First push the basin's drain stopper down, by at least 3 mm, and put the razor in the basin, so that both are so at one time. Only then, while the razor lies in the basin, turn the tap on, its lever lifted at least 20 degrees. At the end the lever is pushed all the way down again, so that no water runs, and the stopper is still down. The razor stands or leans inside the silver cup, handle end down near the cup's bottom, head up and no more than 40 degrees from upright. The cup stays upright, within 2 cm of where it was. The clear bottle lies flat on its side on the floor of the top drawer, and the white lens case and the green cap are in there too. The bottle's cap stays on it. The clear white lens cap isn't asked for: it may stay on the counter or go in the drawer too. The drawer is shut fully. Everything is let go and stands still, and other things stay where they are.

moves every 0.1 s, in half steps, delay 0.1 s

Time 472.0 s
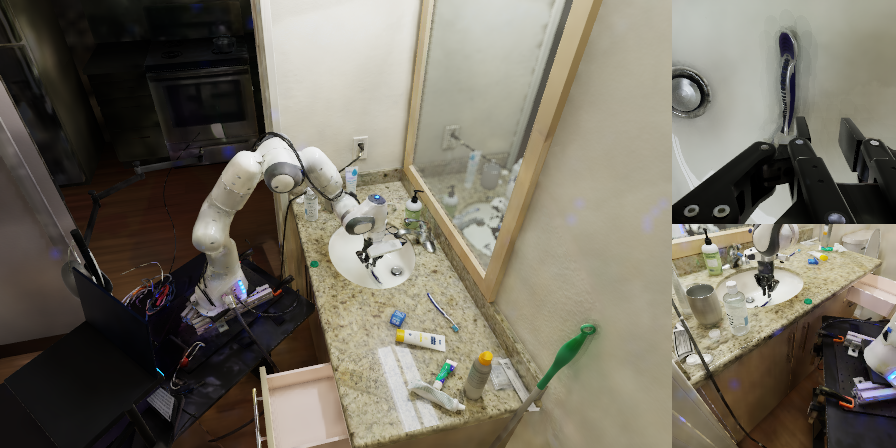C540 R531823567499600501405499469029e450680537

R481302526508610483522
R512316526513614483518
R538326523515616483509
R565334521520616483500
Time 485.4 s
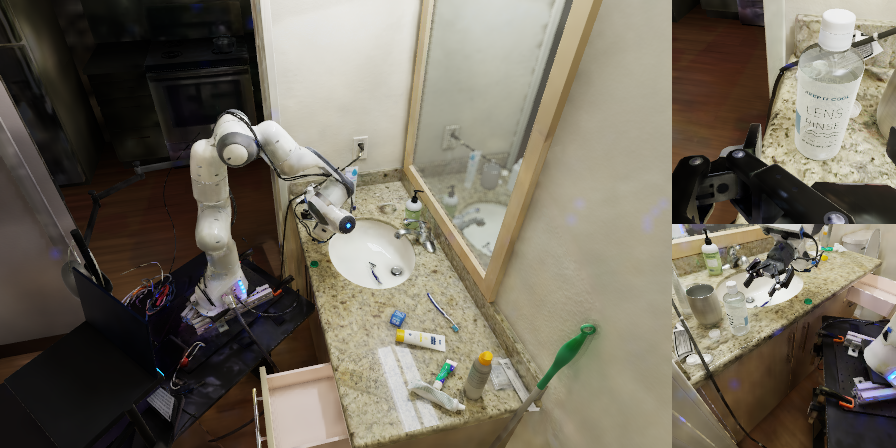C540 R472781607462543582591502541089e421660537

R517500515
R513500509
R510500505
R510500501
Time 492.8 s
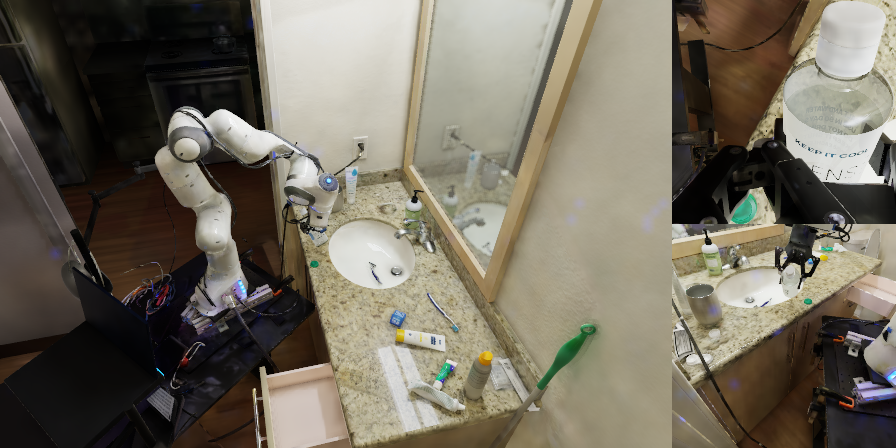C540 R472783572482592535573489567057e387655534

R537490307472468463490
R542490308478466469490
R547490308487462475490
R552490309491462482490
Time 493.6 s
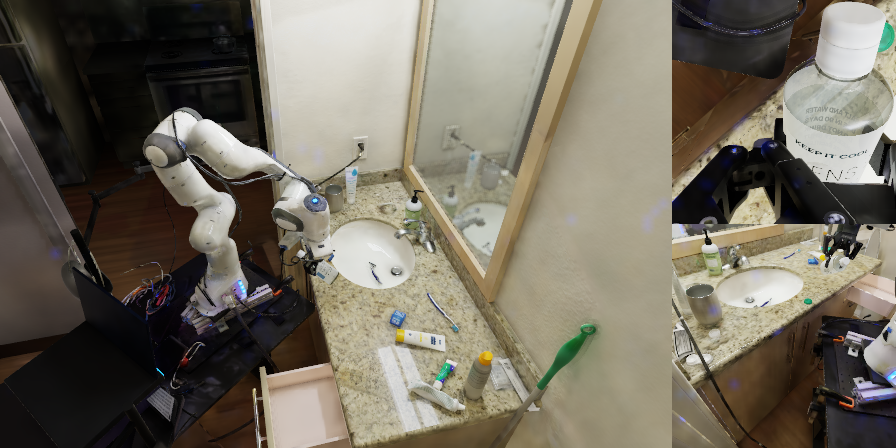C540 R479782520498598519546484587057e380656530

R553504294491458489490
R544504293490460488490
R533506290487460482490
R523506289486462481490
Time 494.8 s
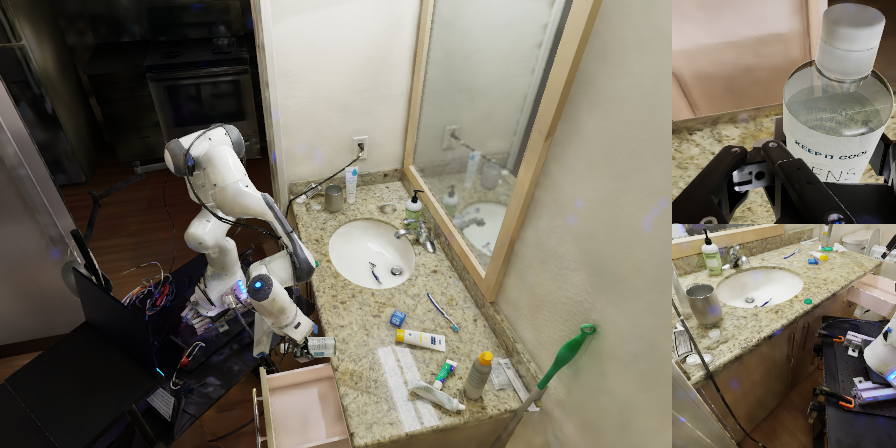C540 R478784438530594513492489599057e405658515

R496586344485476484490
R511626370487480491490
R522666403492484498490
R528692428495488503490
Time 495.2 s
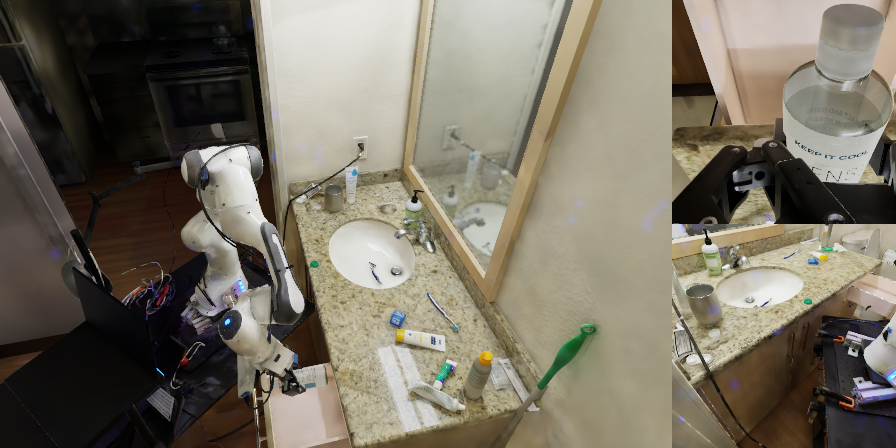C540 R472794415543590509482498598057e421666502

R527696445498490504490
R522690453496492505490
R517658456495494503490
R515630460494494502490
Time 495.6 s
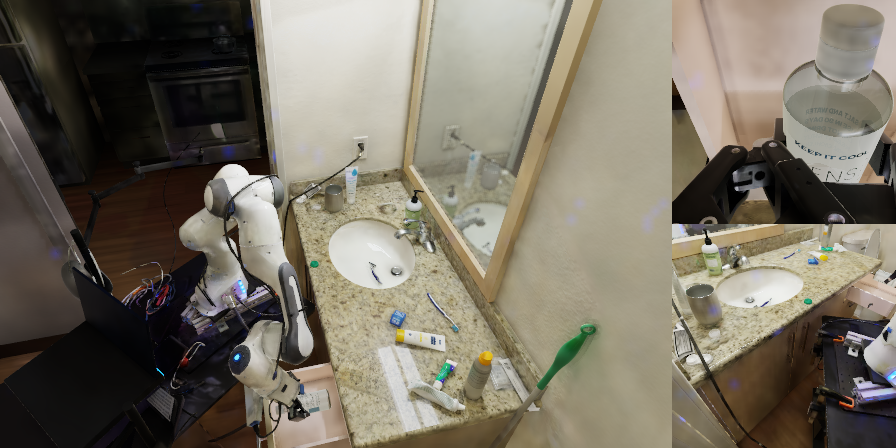C540 R474821411541590512479496598057e435681490

R513594464493496500490
R514568465492496498490
R511548469493496497490
R512538474493496497490
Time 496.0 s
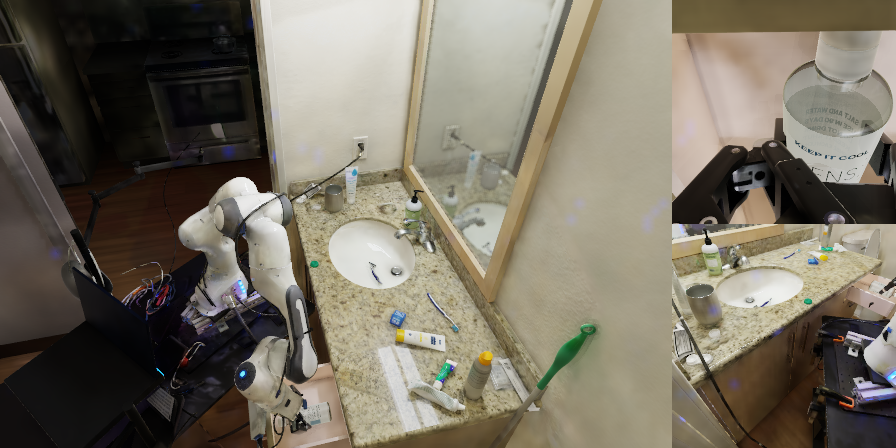C540 R474835410540591512479497598057e440691484

R510528475494496499490
R509520478494498499490
R509516480494498499516
R509514480494498499516
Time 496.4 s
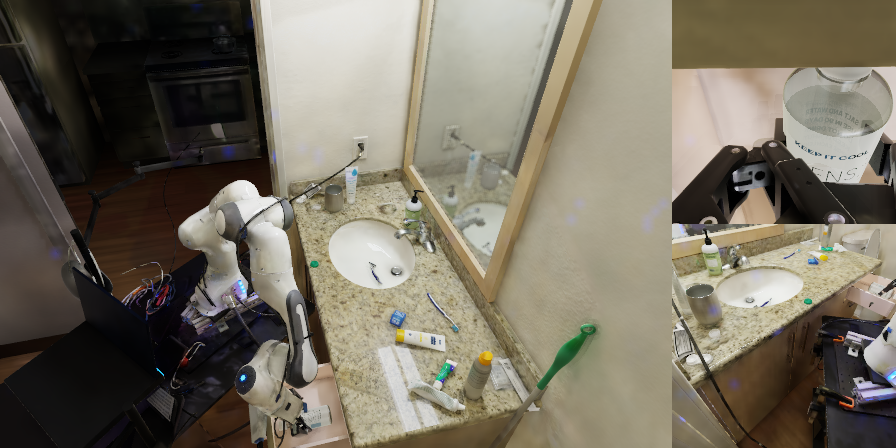C540 R475837409541590512479497598057e440693482

R507514481494496499516
R505514482496496500509
R503518489
R500518493
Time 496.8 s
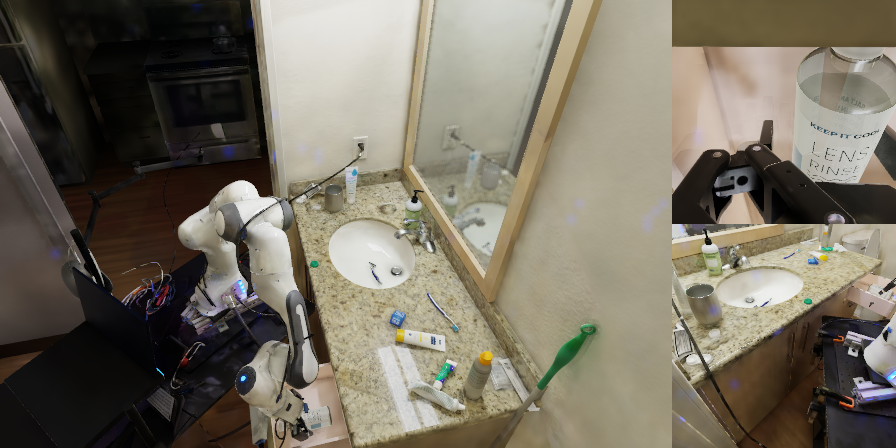C540 R476837407542590511478499598073e440693482

R498516497
R498510497
hold
hold
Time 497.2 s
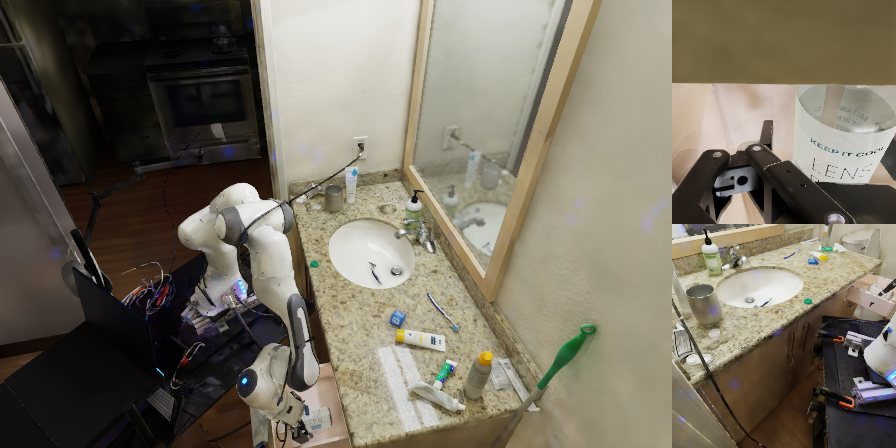C540 R476839407541591510477499597073e441695481

R500496500
R498496501
R499496503
R499496503
R499496503
R499496503
R499496503
R499496503
R499496503
R499496503
R499496503
R499496503
R499496503
R499496503
R499496503
R498498504
R498498504
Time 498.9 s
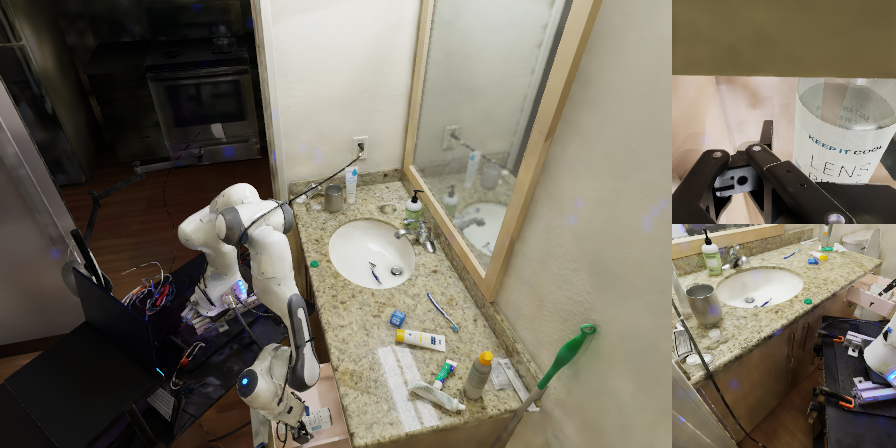C540 R476839406541591510477500597073e441695481

R498500504
R498500504
R498500504
R498500504
R498500504
hold
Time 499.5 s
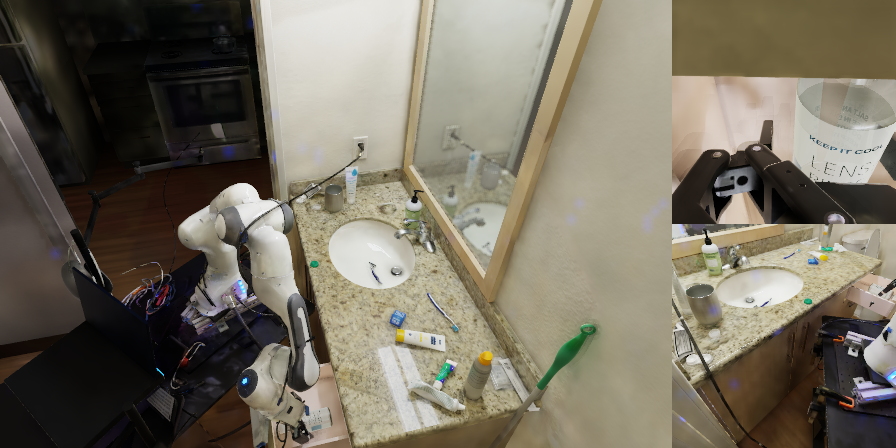C540 R476839406541591510477499597073e441695481

hold
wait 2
R497466499
R492432498
R488378500
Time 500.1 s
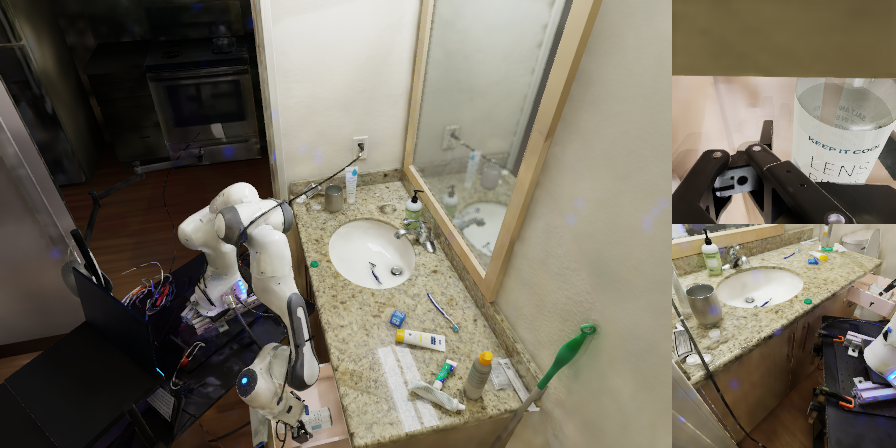C540 R475837406540591510477499597073e440693482

R489336505500504500500
R493310519502508506500
R496300535502514511500
R517324568503520517460
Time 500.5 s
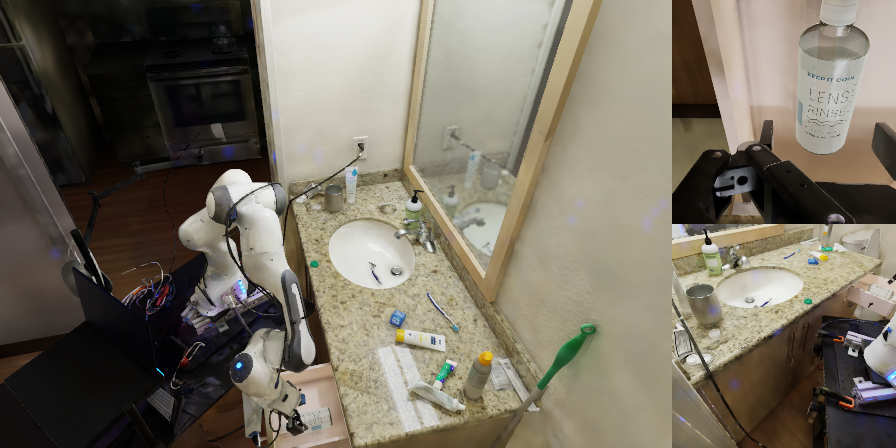C540 R473816404537592509479499598073e434681490

R534352592504522521460
R564406625503524524462
R585450643500526526472
R599482650498528527481
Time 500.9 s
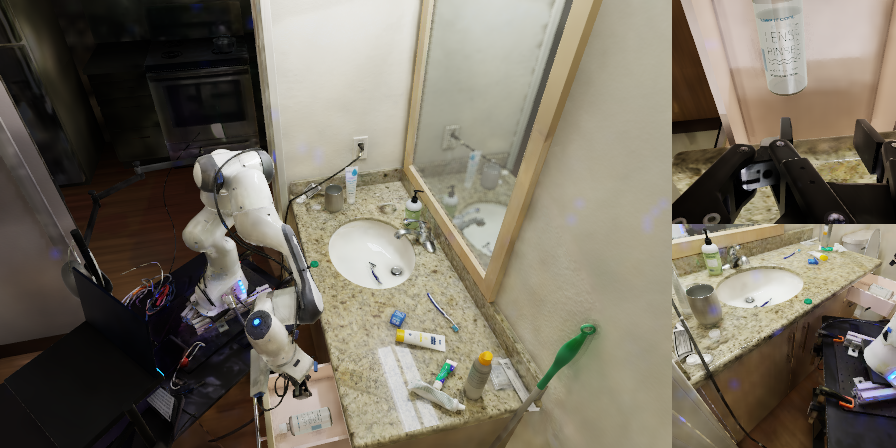C540 R476795414528596509488495599049e426668504

R605496651495528527491
R597498647494530525500
R589494642493532523500
R571492642494536520500
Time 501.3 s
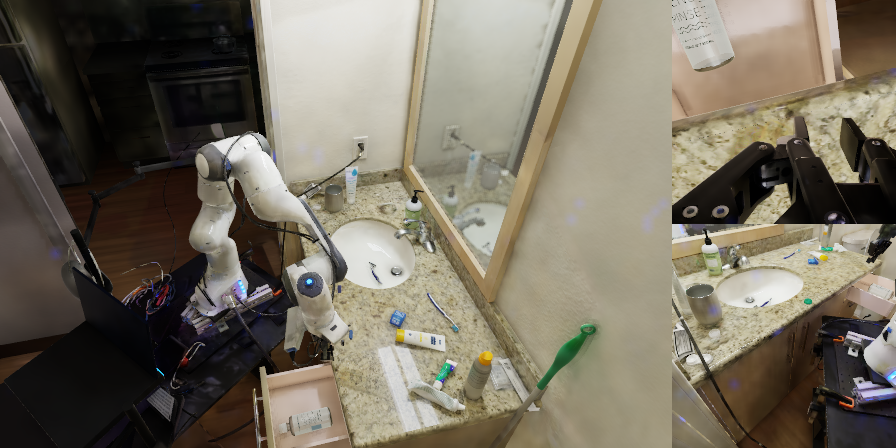C540 R494793443512599507504493600030e424663516

R556488642493540516500
R533488650496544512500
R515488656497548507500
R495488664498552501500
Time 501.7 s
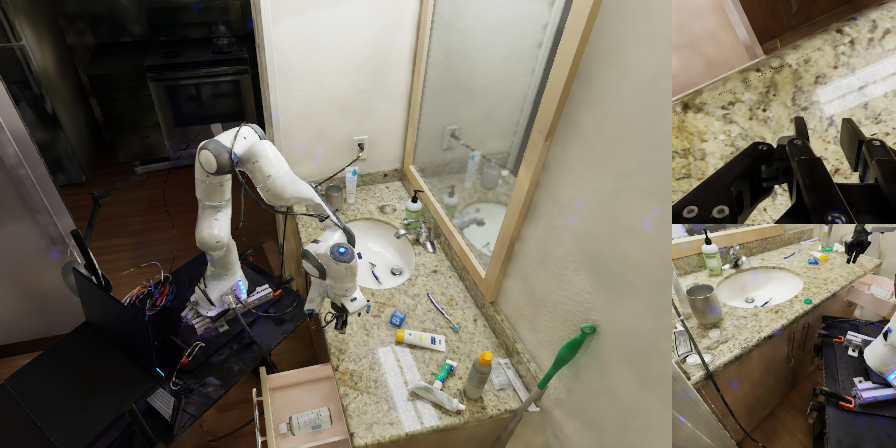C540 R502794468501600503524497597030e422661523

R481486668499554498500
R484486673496554493500
R492486675494552490500
R514488676490548488500
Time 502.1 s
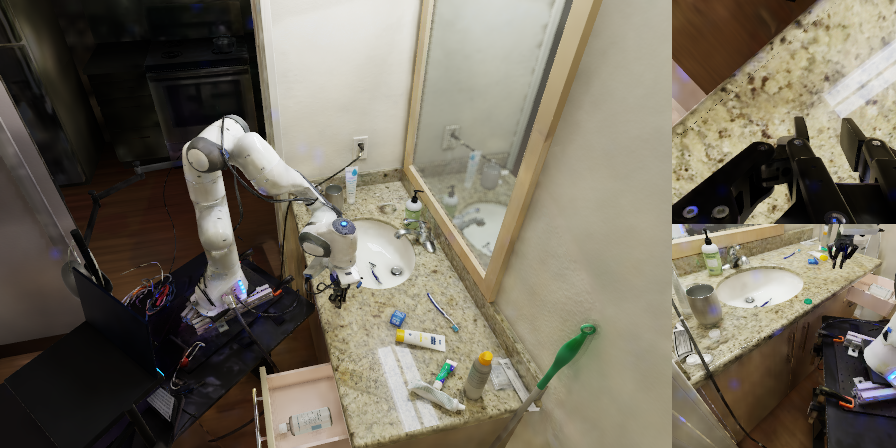C540 R500794490497600501546500589030e413658524

R530492672485546488500
R556496664478542488500
R576502655474538488500
R599508650466534488500
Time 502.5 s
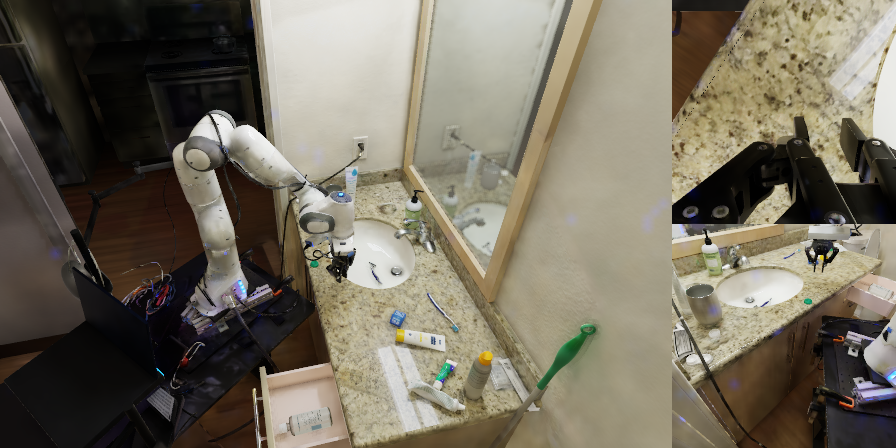C540 R502793521502600492566505575030e407657528

R619514645463532490500
R626534636460532492500
R627552630458530493500
R615584612455530493500
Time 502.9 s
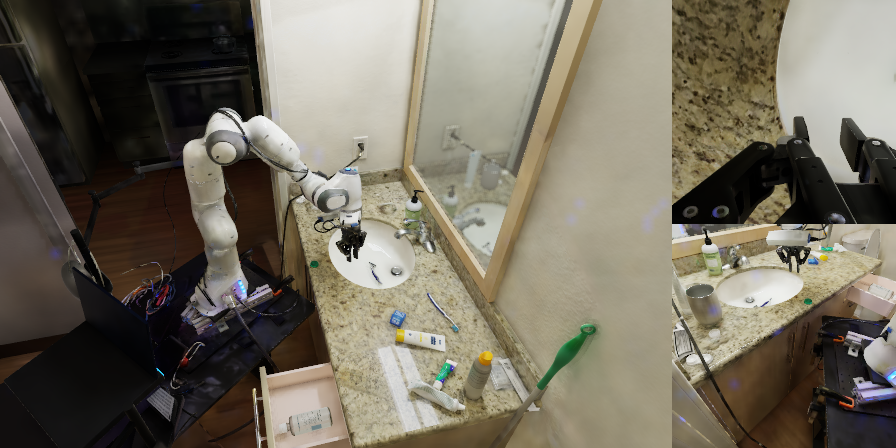C540 R513793545506597476577511562030e417660538

R602610599455528493500
R585626574460526492500
R569630558464522492500
R557612538470516493500
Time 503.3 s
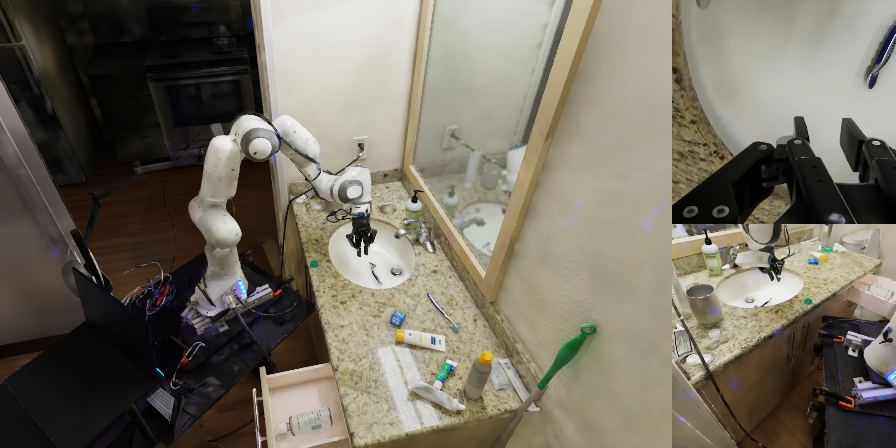C540 R523806560505591458585518549030e433670555

R548592527475512494500
R540558515483508496500
R533532508489506497500
R525514503492504498500
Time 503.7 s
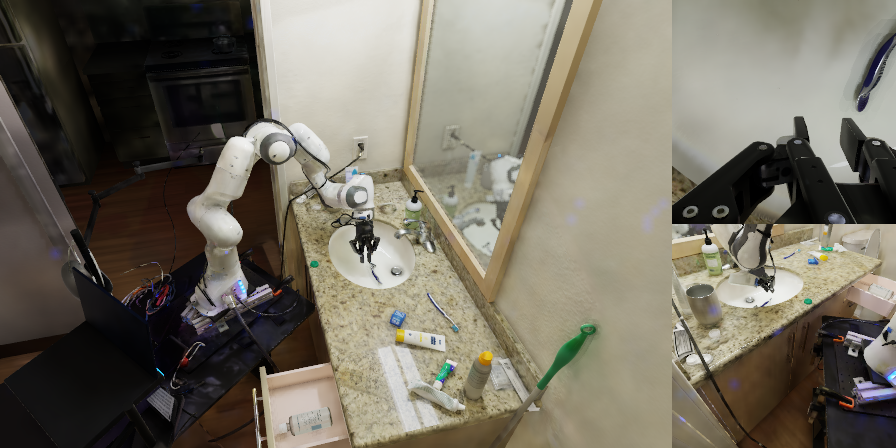C540 R526818564505586449589520542030e441681566

R520506502494502499500
R515506502
R513508501
R511508503
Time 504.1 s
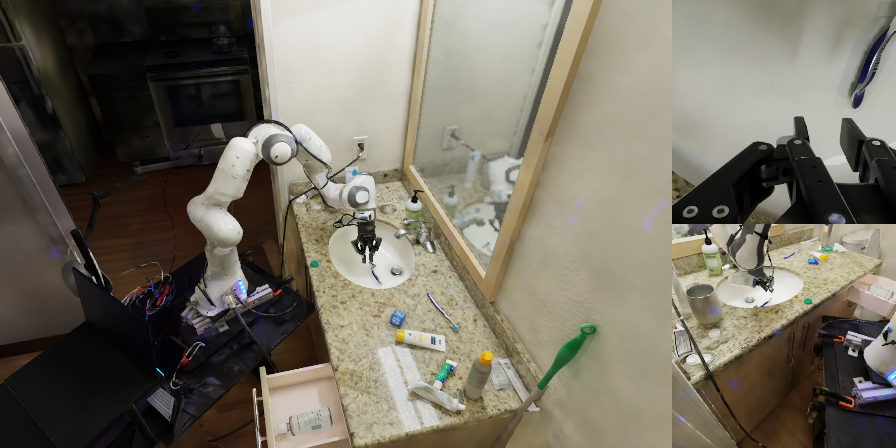C540 R528818564505585448589520541030e442682567

R508510502
R504508502
R501504502
hold
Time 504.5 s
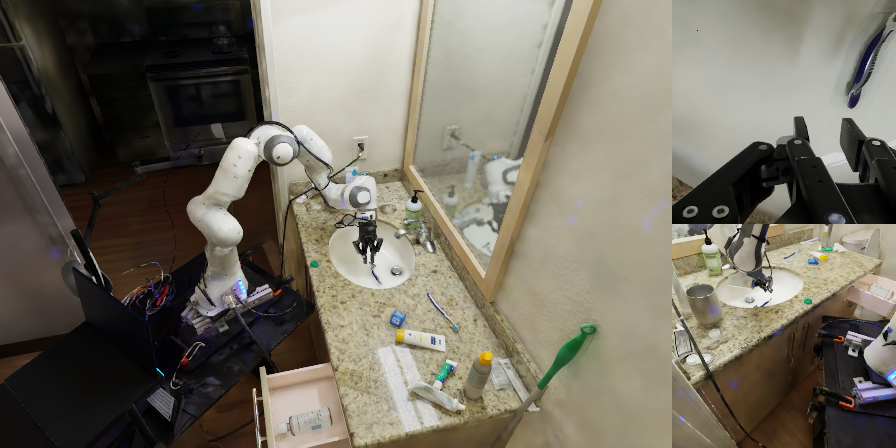C540 R529819564505584446589520540030e443684568

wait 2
R497498499
R496498500
R496498500
R496498500
R496498500
R496498500
R496498500
R496498500
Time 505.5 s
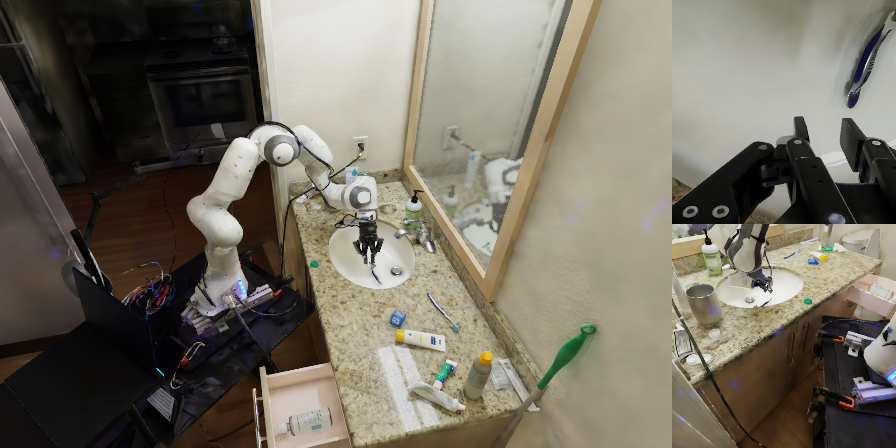C540 R530820564505584446589520540030e443684568

R496498500
hold
hold
hold
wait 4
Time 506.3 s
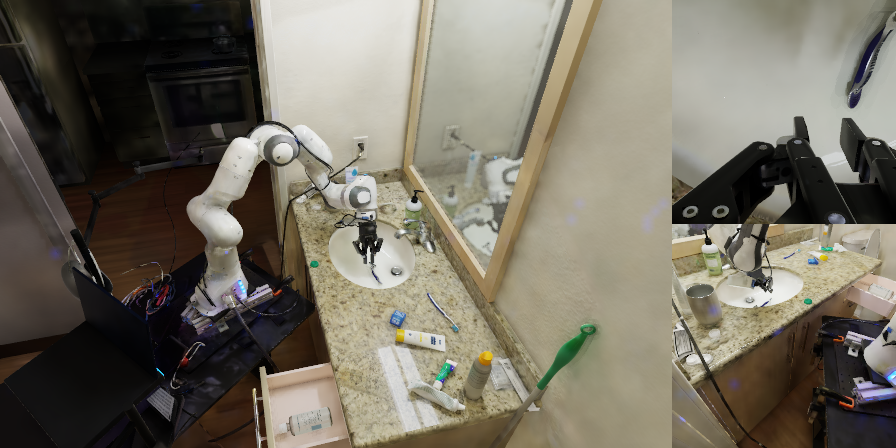C540 R529819564505584446589520540030e443684568

hold
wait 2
R516524514502508499500
R528548525502516496500
R539578532502520496500
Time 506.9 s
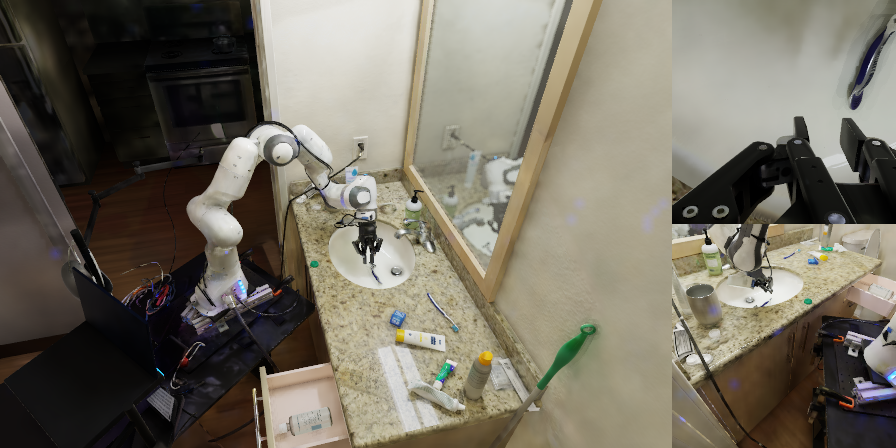C540 R529820565504585447590520539030e444685569

R549604533500522496500
R544610522497516495500
R539606513495512496500
R532588506496508498500
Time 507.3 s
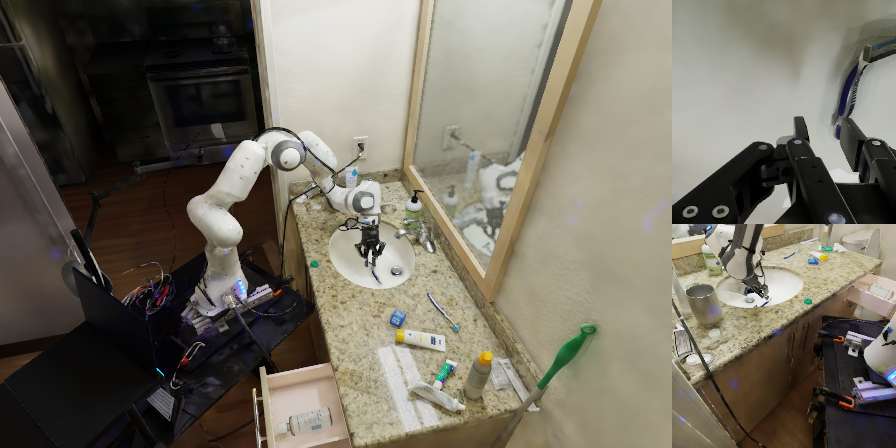C540 R531830569501586448593519532030e448692572

R529570505498506497500
R528554506500504496500
R525544506500504496500
R523534507501504494500
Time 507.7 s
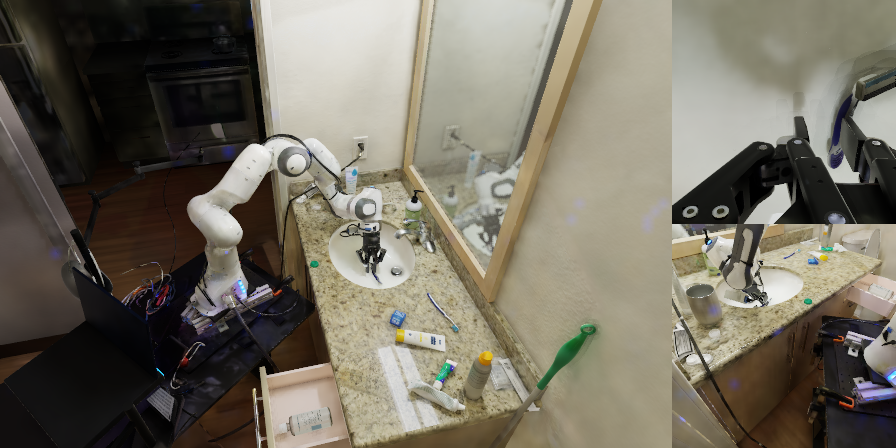C540 R532838568500585447593520531030e451699575

R520528506502504496500
R520524506502504496500
R518524505
R517526504
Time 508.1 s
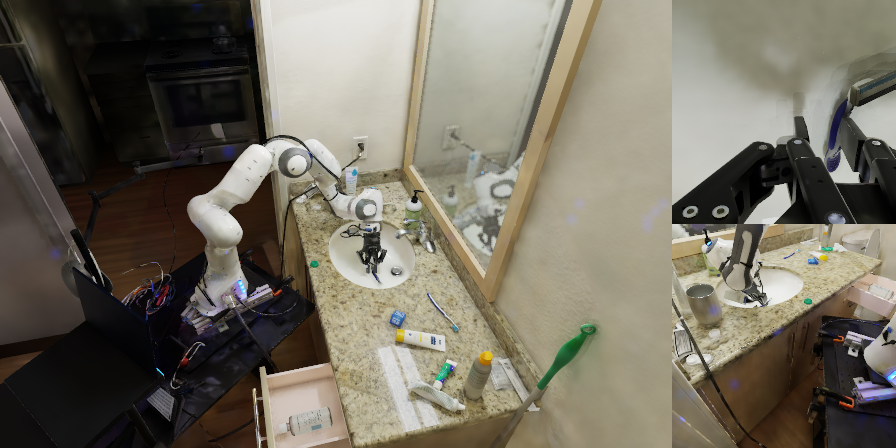C540 R533839569500585447593520531030e452701575

R517526504
R514524503
R508520502
R506512501
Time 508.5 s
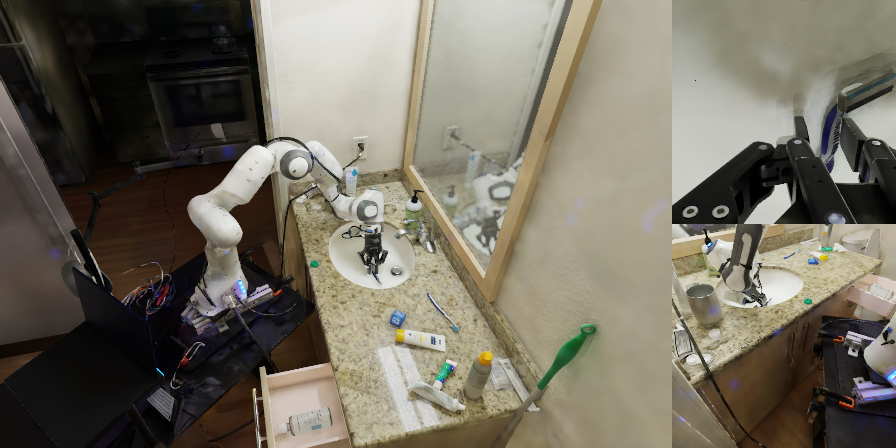C540 R535841569500585447594519530030e453702575

R504502502
R500500500
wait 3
R500502500
R500506500
R500510500
R500512500
R500512500
R500512500
R500512500
R500512500
R500512500500500500470
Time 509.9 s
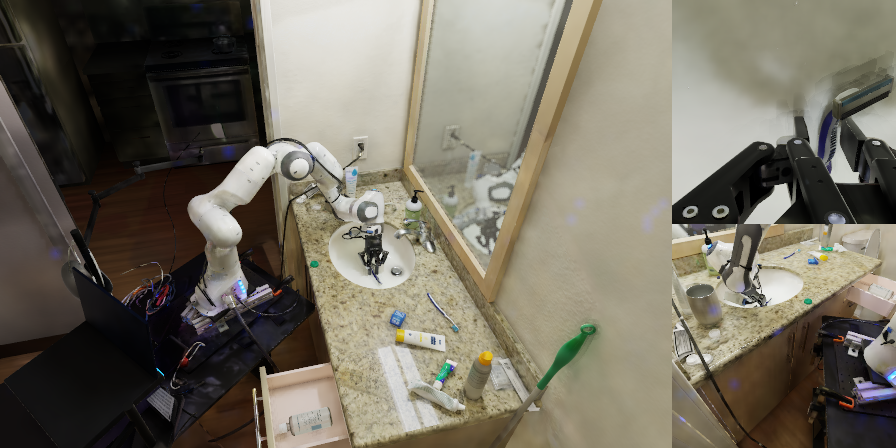C540 R535842569500585447594518529030e454704575

R500512500500500500470
R497512499500500500474
R492510495499500503484
R490510495499500503489
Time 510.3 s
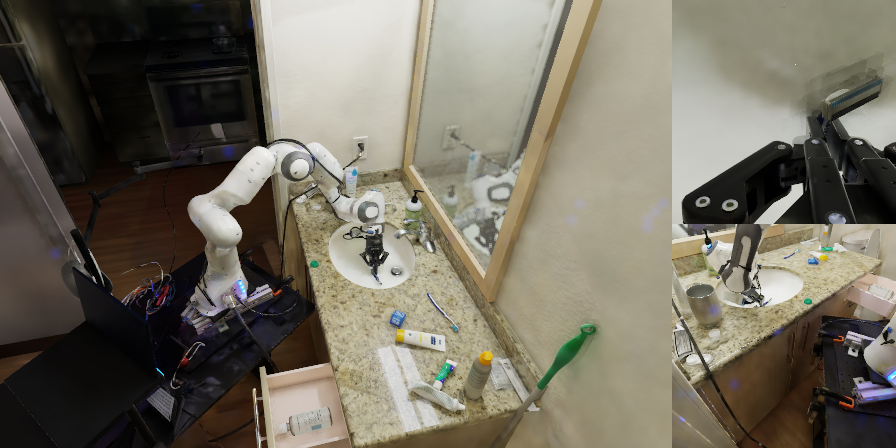C540 R536842570501585448594517529011e454703575

R490510495499500503489
R490510495499500503489
R490510495
R490510495
R490510495
R490510495
R490510495
R490510495
R490510495
R490510495
R490510495
R490510495
R490510495
R490510495
R481474503
R471438511
R456384509511502503490
R439330505522506501490
R430288497536510501490
R422268488549510502490
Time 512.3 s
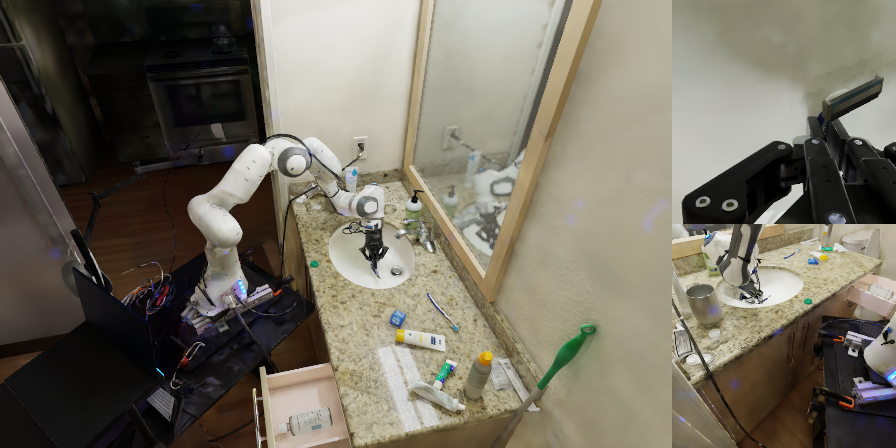C540 R535832572501588452595514528011e450696572

R412278503557508504490
R405298522561508504490
R395328566561506504490
R390352602559506503490
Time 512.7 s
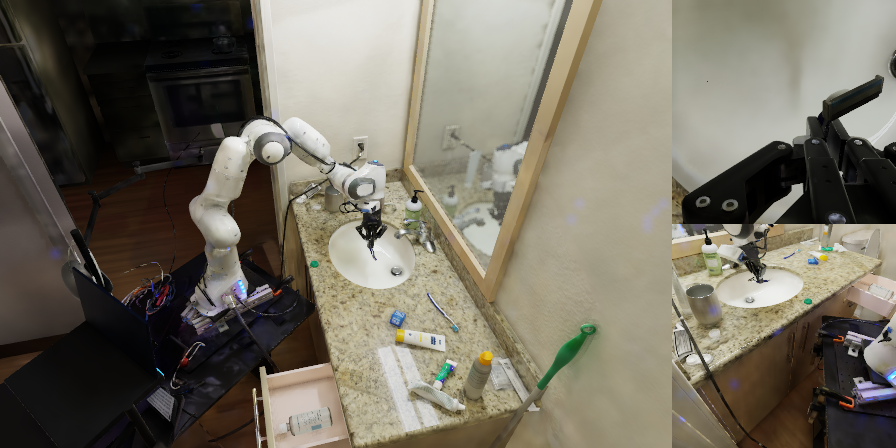C540 R529803575498597477597507522011e437674557

R388370630559506503490
R390380640557506504490
R394382640556506503490
R399382637556508503490
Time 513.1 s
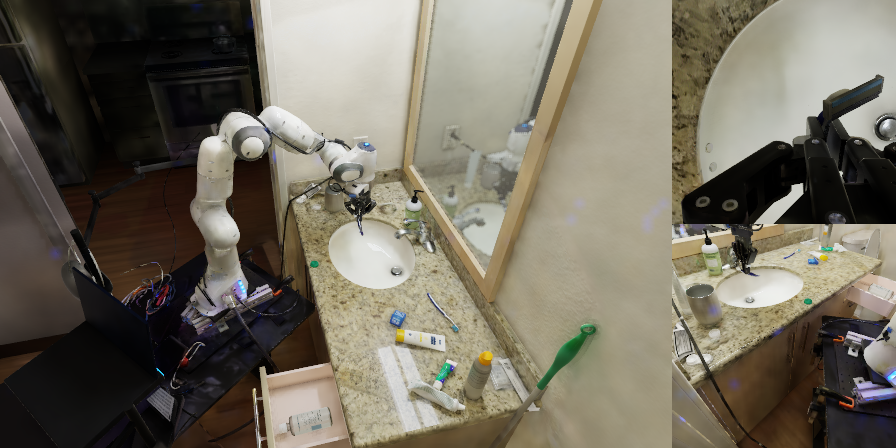C540 R517784597495600508599503516011e424663549

R403380634555508501490
R403380634555508501490
R403382634555508501490
R403384634555508501490
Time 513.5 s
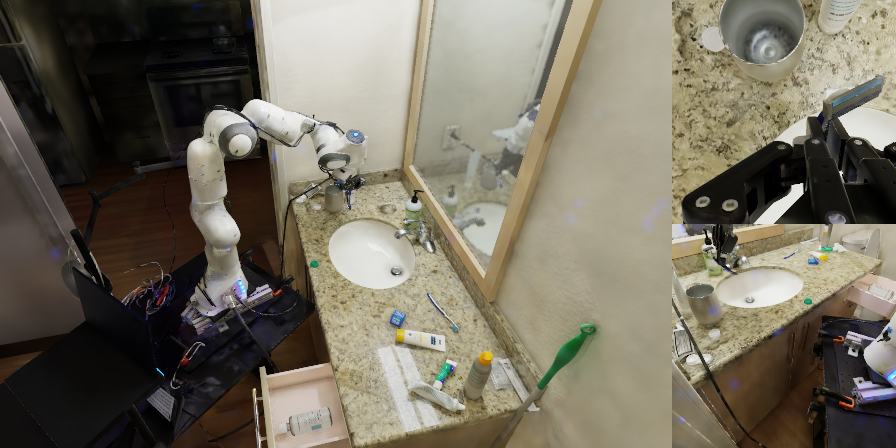C540 R506768621495593537600502510011e414659545

R413422628542506499490
R421460623529504498490
R439508588515500498490
R455542557508498497490
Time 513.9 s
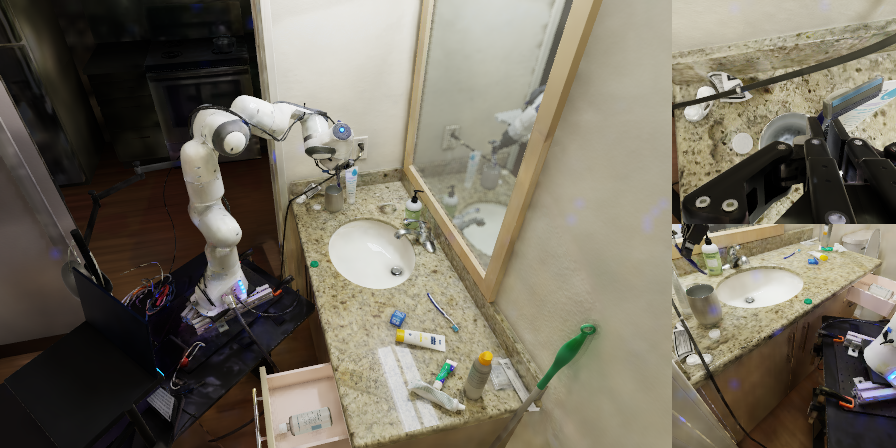C540 R496758643496583556600502505011e409658545

R476570518
R489584493
R494590480
R493588478500496496490
